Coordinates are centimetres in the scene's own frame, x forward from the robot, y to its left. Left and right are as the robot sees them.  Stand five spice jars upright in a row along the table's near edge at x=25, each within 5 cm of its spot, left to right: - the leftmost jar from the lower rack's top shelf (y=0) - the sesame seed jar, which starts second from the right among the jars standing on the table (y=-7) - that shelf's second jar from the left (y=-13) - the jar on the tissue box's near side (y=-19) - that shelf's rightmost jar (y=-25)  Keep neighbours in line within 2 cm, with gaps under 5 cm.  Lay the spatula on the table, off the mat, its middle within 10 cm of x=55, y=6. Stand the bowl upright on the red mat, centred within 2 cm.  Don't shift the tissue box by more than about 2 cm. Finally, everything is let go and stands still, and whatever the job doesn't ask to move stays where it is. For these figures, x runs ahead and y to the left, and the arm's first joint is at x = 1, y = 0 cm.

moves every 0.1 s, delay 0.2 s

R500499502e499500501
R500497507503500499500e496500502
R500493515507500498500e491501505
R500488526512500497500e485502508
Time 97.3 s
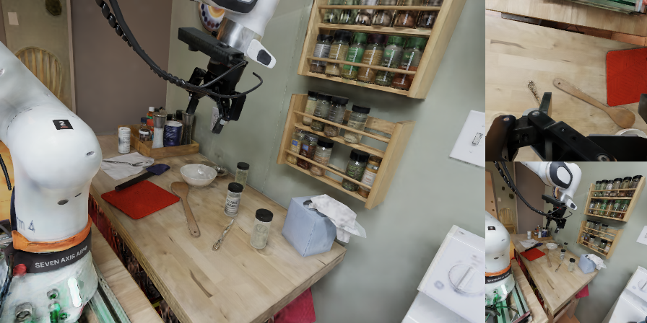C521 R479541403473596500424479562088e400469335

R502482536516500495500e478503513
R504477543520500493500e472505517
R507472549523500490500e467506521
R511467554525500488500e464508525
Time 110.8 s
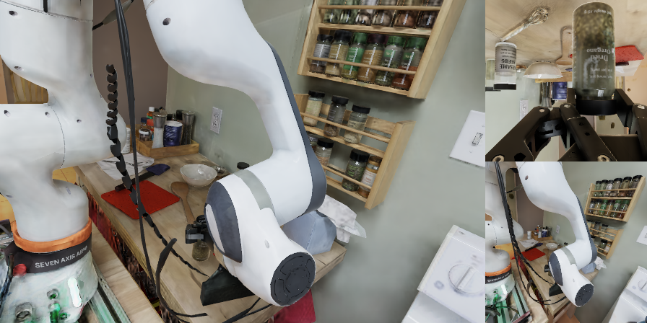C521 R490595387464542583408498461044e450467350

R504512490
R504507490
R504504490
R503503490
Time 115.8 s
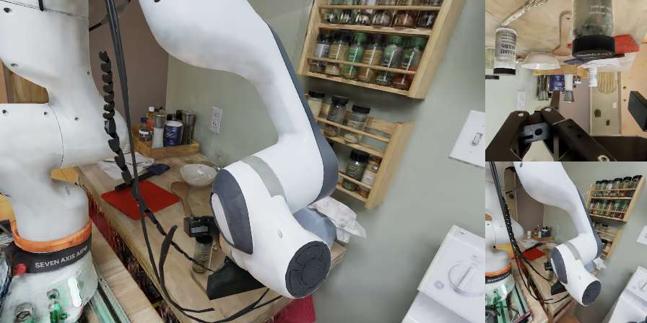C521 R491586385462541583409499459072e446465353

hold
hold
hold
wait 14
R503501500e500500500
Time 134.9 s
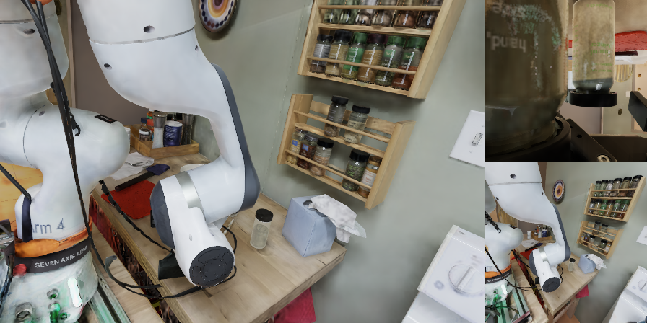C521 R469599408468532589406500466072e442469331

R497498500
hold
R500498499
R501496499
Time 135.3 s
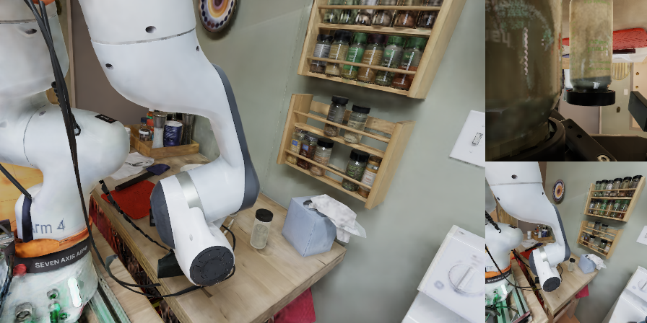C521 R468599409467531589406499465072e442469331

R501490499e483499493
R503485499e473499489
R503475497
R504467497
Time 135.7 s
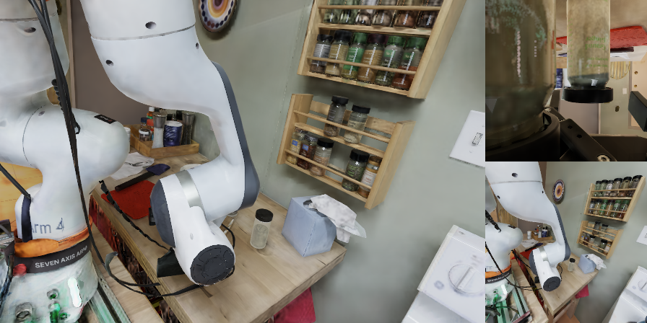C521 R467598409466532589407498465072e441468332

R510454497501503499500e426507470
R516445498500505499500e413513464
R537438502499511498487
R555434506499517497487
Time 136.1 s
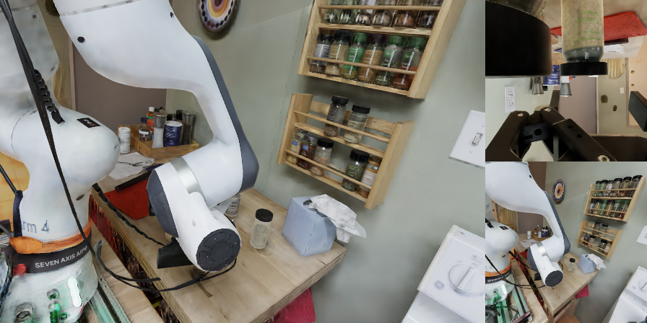C521 R467590407464533587407496463072e429467331

R570434509497522496489
R582437510495525496500
R588437512494527497500
R590438512494527498500
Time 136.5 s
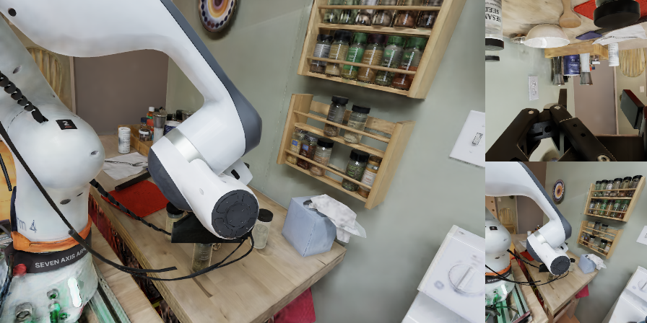C521 R480575408475535590403494476059e412470325

R590440511493527498500e492498508
R591441510493527499500e501492515
R591442510493527499500
R591443510493527499500
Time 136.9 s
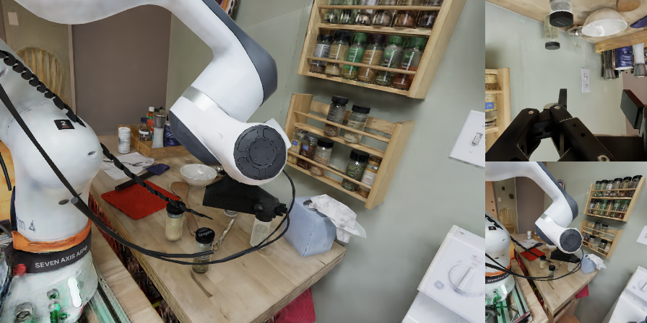C521 R505558412498542591400494500059e406472323

R592445510492527500500
R593446510492527500500
R593447510492527500500
R593447511492527500500
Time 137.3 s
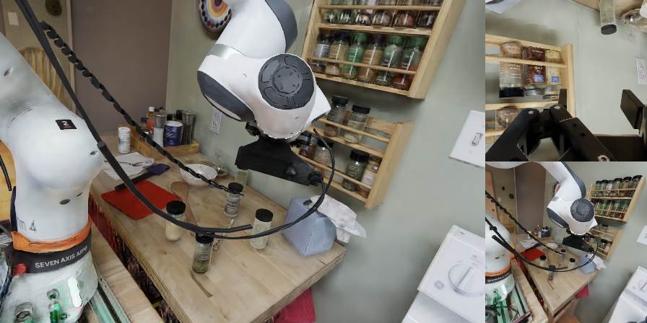C521 R529542414520548585403495525059e409469329

R588451510493525500500
R582455510494523500500
R569464506494519500500
R558470503495516499500
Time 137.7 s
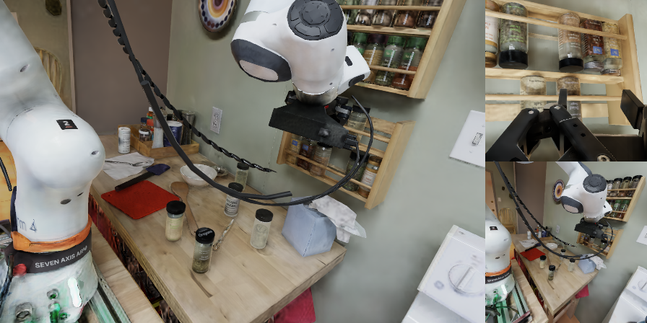C521 R551527418538554575412497547059e417464340

R542478499496512499500
R531483496497509498500
R520487494498507498500
R514488494498506498500
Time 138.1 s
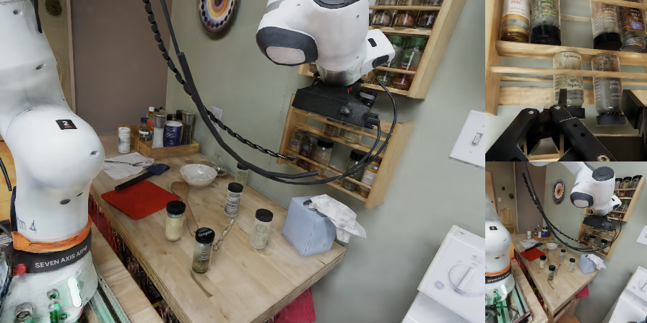C521 R565521421546557568418497558059e424462349

R510489494499505497500
R509488495499504497500
R508489495499504497500
R508489495499504497500
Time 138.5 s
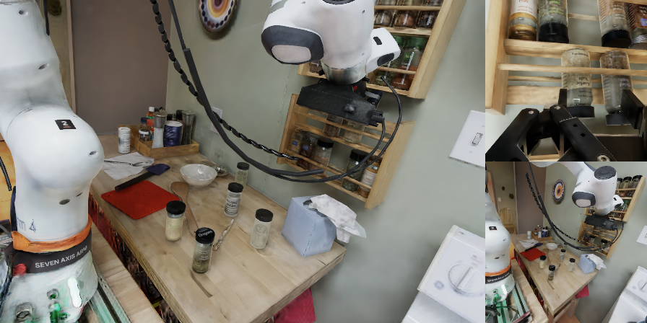C521 R567521420547558566420498560059e426462351

R506491497499503498500
R504494498
R502497499
hold
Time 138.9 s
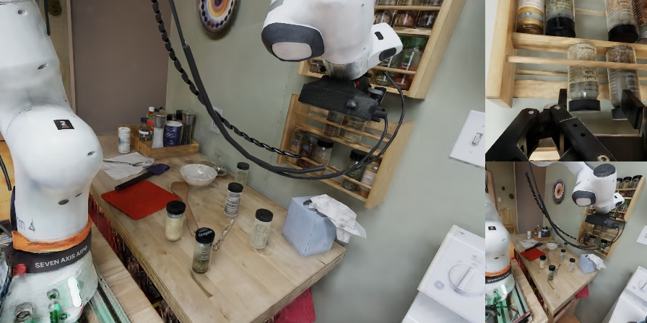C521 R569518419550558564421500562059e425462351

hold
hold
hold
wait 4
R501500501
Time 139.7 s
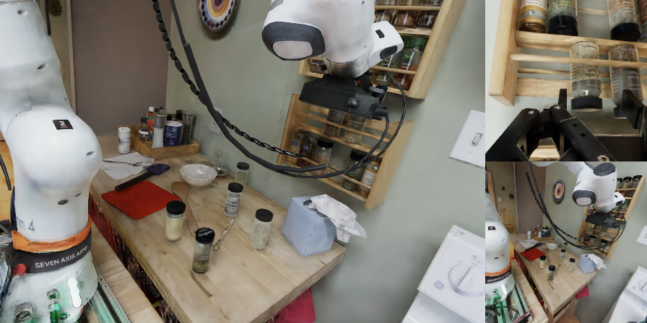C521 R570518419551558564422500562059e425462352

R501501503
R504502507
R507503510
R511504516
R515505521
R517504524
R519503526
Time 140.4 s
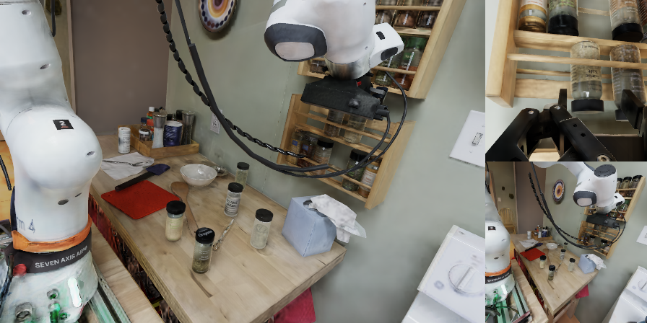C521 R571519421550559563421501562059e427462353

R519502524
R519501523
R518500520
R517499519
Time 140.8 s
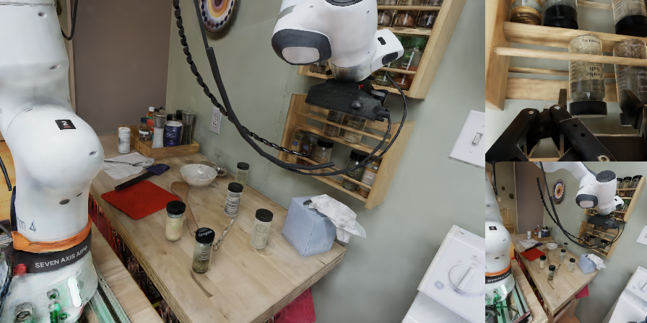C521 R575521427550559563421500562059e432462358

R515498517
R513497515
R510497512
R507497510503500499500
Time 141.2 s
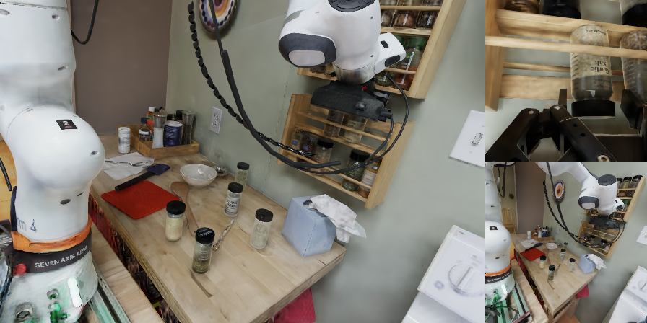C521 R579521432550559563421501562059e436462363

R505497507503500499500
R503497506
R501497504
R500497504
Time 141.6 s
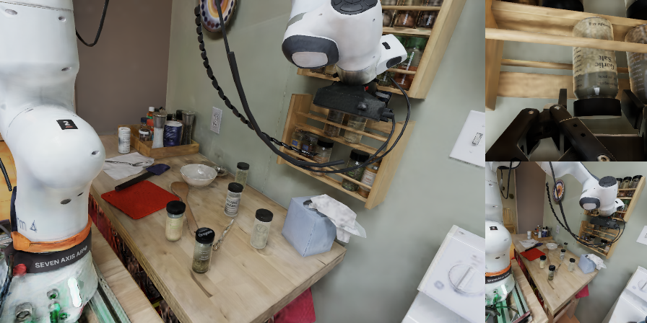C521 R581521434550559563422501562059e438463365

R500497504
R500497503
R501498501
hold
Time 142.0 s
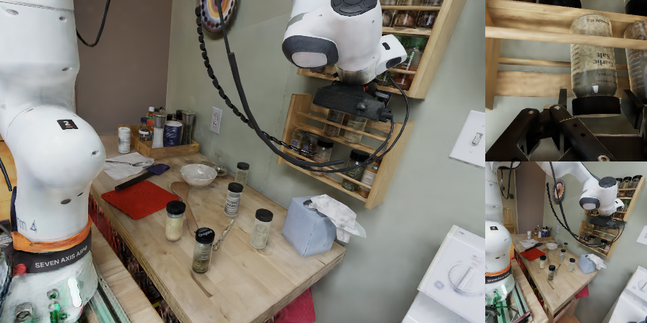C521 R581521435550558564422499563059e438463365

hold
hold
hold
hold
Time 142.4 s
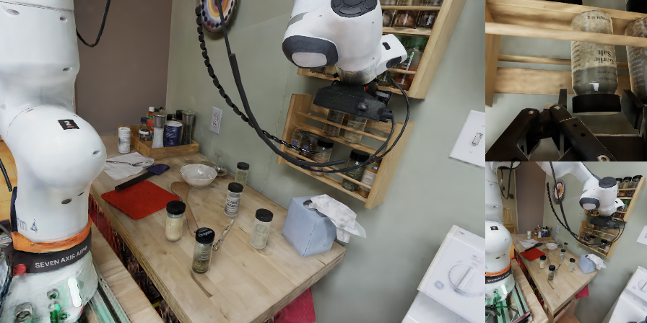C521 R581520435551557564422500562059e438463365

R500501500500500500460
R500501499500500500460
R500501499500500500460
R500500500500500500460
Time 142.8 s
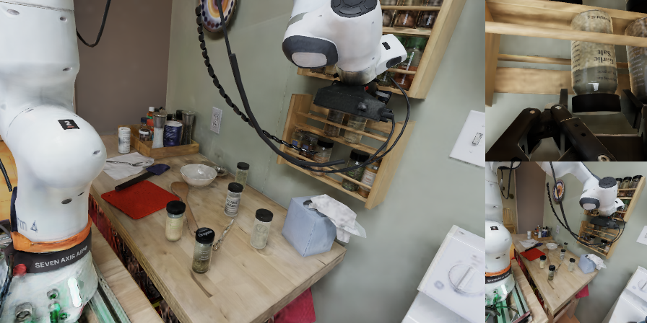C521 R581520435551557564421500562052e438463365

R500500500500500500460
R500500500500500500460
R500500500500500500460
hold
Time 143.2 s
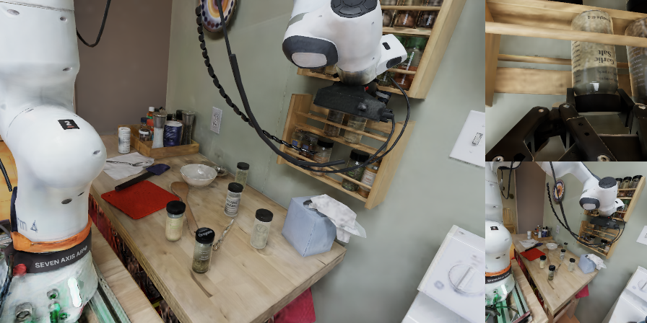C521 R581520435551557564421500562045e438463365

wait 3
R500499499
R500498499501500499490
R500495498503500497490
R500491497506500495490
R499487495508500493490
R498483494510500491490
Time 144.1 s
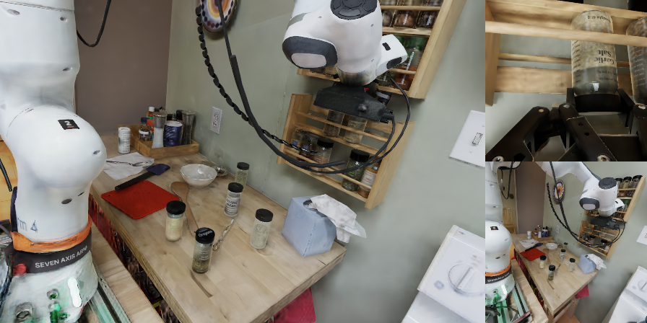C521 R582520435551556565421500562045e438463365

R494483492511500490490
R490484491512500489490
R486485489513500488490
R482486489514499488490
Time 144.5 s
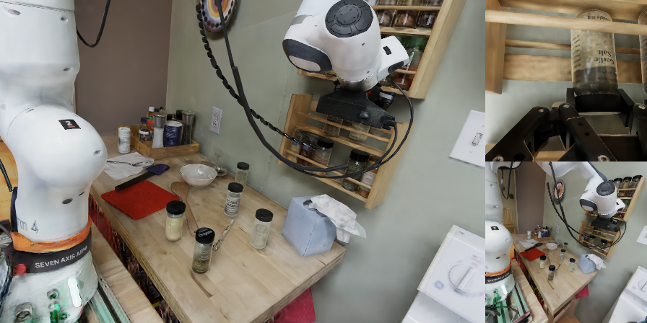C521 R584517433556544570422501563045e438463364

R480487488514498488490
R478486490514497489490
R476480489513497489490
R475475488512496490490
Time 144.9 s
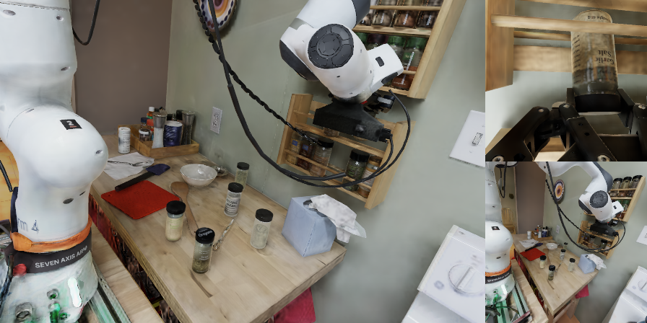C521 R583516430562529573424503565045e437463362

R473470487510496492490
R471467485508496495490
R470469483502497500490
R470473482497496504490
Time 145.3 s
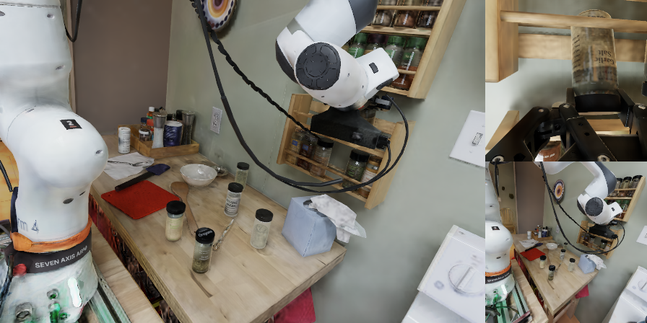C521 R581513426564519574424503565045e434462357

R468479478491497510490
R466483476489498513490
R459490468486498516490
R453496461485498517490
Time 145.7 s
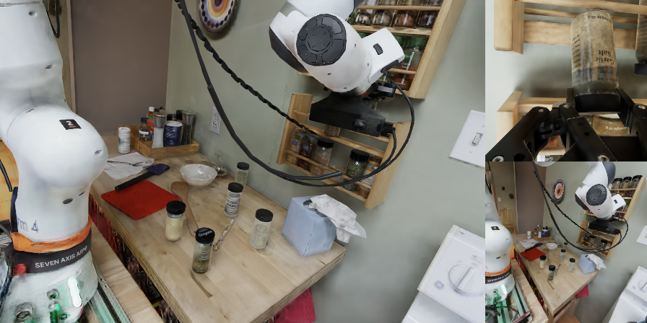C521 R576507420562525575422504563045e428462351

R447513454486497516490
R441527451489495515490
R437547453493494511490
R436560455496493509490
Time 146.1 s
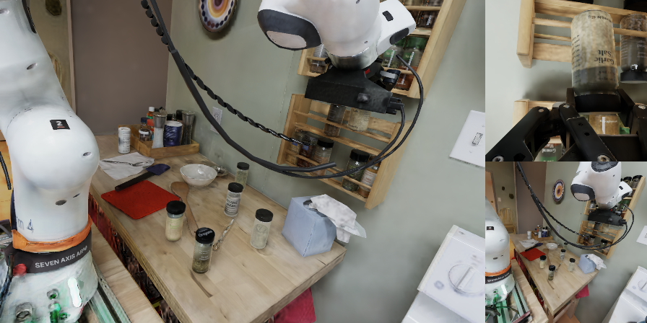C521 R568507409556545570421504561045e419463346

R436568459498492506490
R435571461498491504490
R436571462498490503490
R436569462499490502490
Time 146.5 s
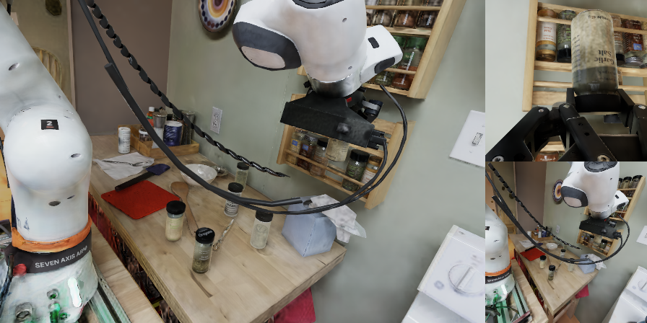C521 R555525394549553569419501558045e410465340

R437567463499490501490
R438565464500490501490
R440564466500490501490
R442563468500490501490
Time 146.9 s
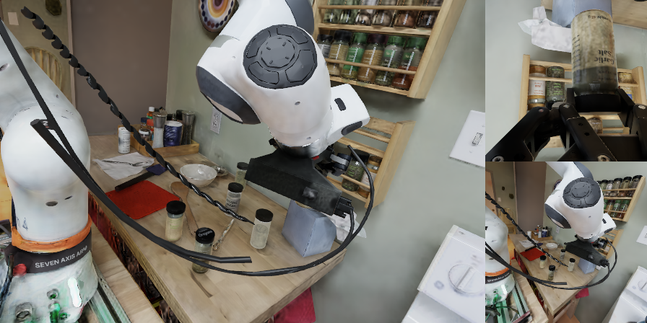C521 R541548381543557570415500553045e404467335

R447563472500490500490
R452563475500491501490
R460564480500492501490
R467565485500493502490
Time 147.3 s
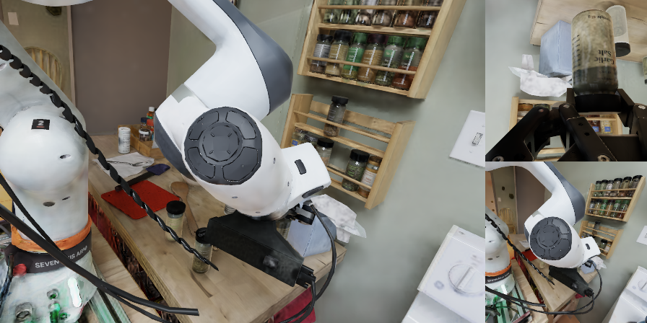C521 R528569369539558572412500548045e403469333

R475562492500494502490
R481559498501495502490
R487550501501496501490
R492542502501496501490
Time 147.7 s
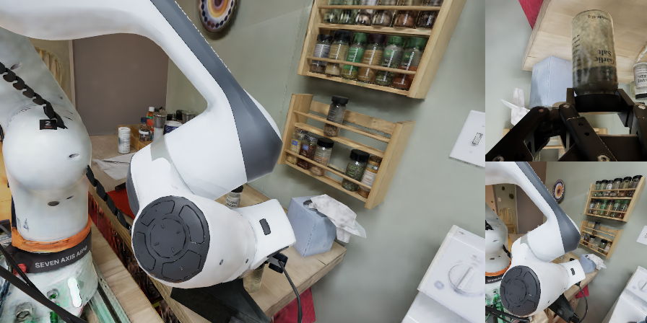C521 R519588361537558573411500545045e412468331

R497529502501497501490
R500520503501497501490
R501510505502497500490
R500504507503498500490e506505489
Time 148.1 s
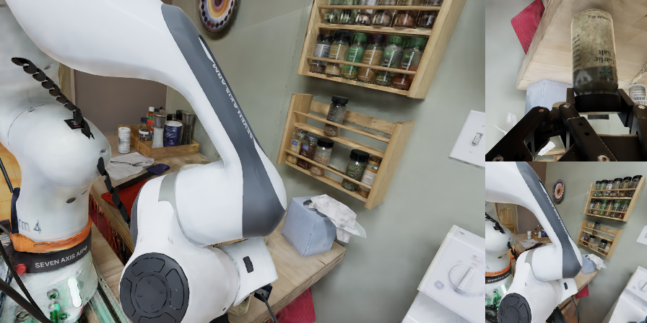C521 R516602360535559572410500544045e427467332

R498502507503498500490e499505488
R495502507
R494501507
R493501508
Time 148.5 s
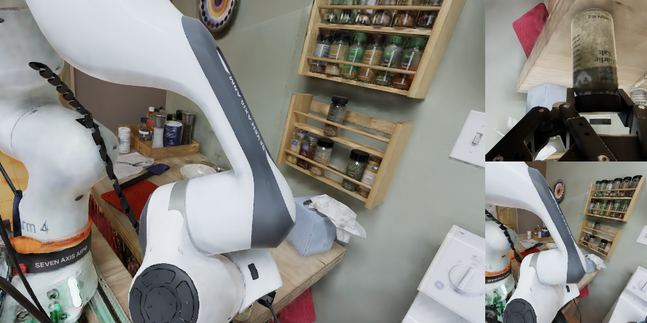C521 R518603360535559573410500543045e432467332

R493501508
R493501508
R493501508
R493501508
R494502506
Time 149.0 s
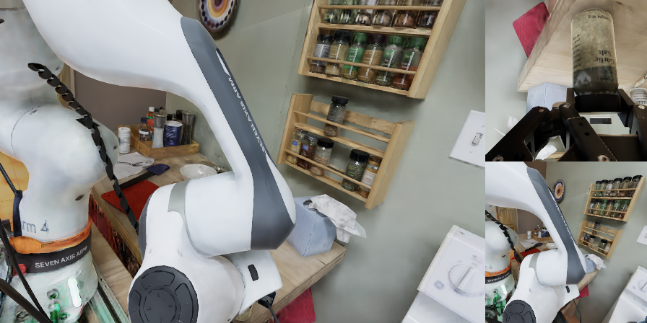C521 R518603360535559573410500543045e431467332

R496502504
R497502502
R498502501
R499502500
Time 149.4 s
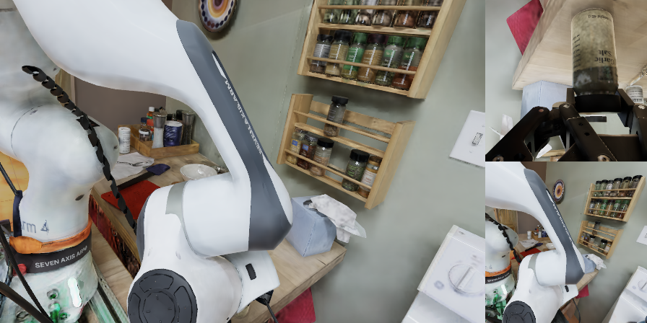C521 R516603362534557575409500541045e431468330

R499502499
R499502499
R499502499499501501527
R499502499499501501527
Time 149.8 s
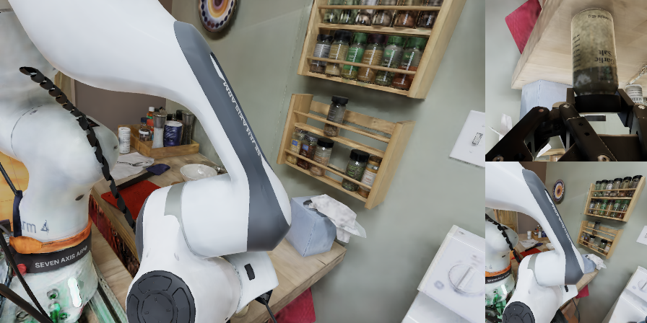C521 R516603362534557575409499541045e430468329

R499502499499501501527
R499502499499501501526
R501499499499500500518
R504497498500500500510
